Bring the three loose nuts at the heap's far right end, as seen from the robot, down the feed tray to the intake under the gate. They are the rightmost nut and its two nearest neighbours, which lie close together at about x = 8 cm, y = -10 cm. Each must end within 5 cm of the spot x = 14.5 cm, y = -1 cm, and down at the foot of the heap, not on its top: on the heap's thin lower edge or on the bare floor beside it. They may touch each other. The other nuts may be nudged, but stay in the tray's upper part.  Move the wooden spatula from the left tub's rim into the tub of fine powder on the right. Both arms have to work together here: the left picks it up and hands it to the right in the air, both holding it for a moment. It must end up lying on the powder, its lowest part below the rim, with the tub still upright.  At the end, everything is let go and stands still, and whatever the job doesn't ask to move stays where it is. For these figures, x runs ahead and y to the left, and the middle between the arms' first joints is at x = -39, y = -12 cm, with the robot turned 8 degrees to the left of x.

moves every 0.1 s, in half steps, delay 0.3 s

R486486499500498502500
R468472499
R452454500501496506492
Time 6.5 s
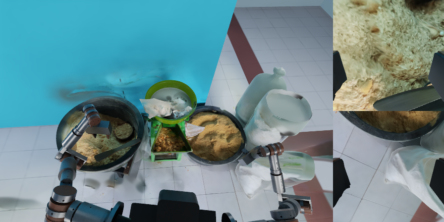C555 R637811378505596527582481554072e666785305 L410782398499600500600501493072e370761358

R438440499501494508492
R430430500503494508491e481470562
R424426501503492508493e484460568
R424426499501492508491
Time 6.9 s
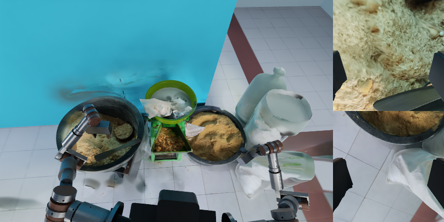C555 R631804377502596526581483556067e663784311 L410782398499600500600501493072e370761358

R426424500503494508493
R422422499503492510491e464452569
R422422501503492510493e470442569
R426424498503492508491
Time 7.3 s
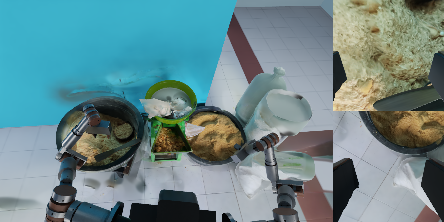C555 R616789376495596527579487560056e657777325 L410782398499600500600501493072e370761358

R424424499501492508493
R424424499501492508491e451440559
R421424497503492508492e461432554
R426422498503492508491
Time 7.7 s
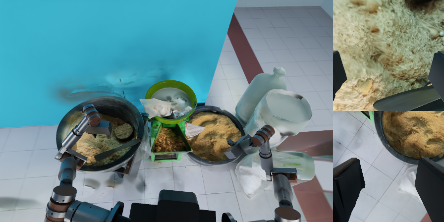C555 R600773376488596527575491565044e648767338 L410782398499600500600501493072e370761358

R423422497501492508493
R421422495501492508491
R423424495503492508493e457428534
R431432496503494508493e468430527
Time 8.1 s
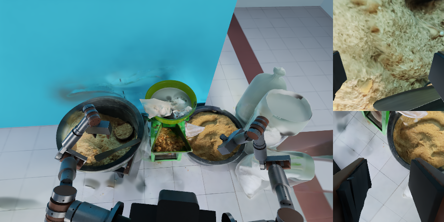C555 R584758375481595526572495569033e637754349 L410782398499600500600501493072e370761358

R444442497501494506494
R458458498500496504500
R472472496500498504500e501460510
R484486497e514472505
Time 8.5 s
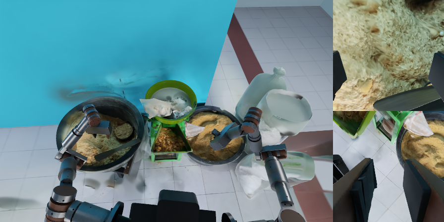C555 R569743374475593526568498573023e628741356 L410782398499600500600501493072e370761358

R498494500
R498498498
hold
hold
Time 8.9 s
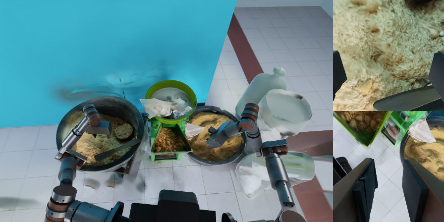C555 R564738374472593525567500574022e626735358 L410782398499600500600501493072e370761358

R490504503500498500500e496504500
R473516508498490504500e494514497
R449534516497480506500e489530493
R432552522497474508500e483542489
R420564527497472512500e481550486
R414578530497470512500e480556482
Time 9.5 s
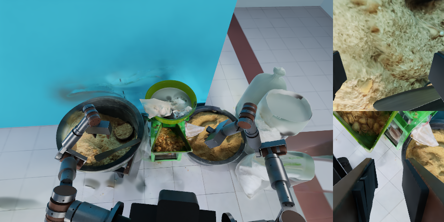C555 R560740376469592523563501578022e626737357 L410782398499600500600501493072e370761358

R414588530499470512500e478556478
R422590527501474512500e480556476
R432586522503476510500e480550478
R443578517505480508500e484542479
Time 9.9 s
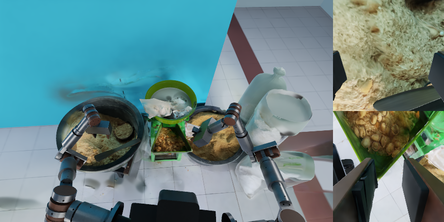C555 R542754383457589514543506590022e622747354 L410782398499600500600501493072e370761358

R459562512505486506500e488532483
R476540506502492504500e491520489
R490516501e496508496
R498502498
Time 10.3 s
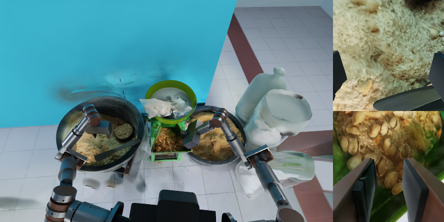C555 R529772388449585509526505596022e618756350 L410782398499600500600501493072e370761358

hold
hold
hold
R498504500
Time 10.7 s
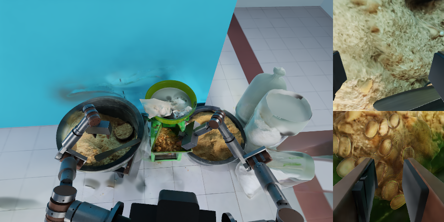C555 R527775388447585509524505597022e618759348 L410782398499600500600501493072e370761358

R500506500
R502506498
R502508500
R502508500
R500506500
R500504500
R502504500
